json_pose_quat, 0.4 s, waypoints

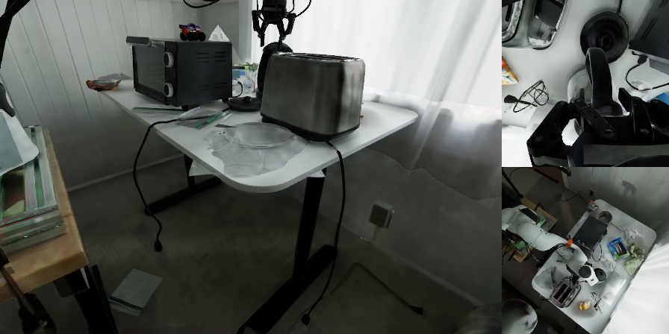R 740 19 198, 6 10 -99, -43 90 6, 59. Camera 115 -648 236, 56 67 -49, 78 -63 2
{"arm": {"position": [0.740, 0.019, 0.198], "rotation": [0.040, -0.221, 0.974, 0.042], "gripper": 0.059}}

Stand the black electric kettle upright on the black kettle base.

{"arm": {"position": [0.732, 0.026, 0.150], "rotation": [0.072, -0.234, 0.967, 0.074], "gripper": 0.060}}
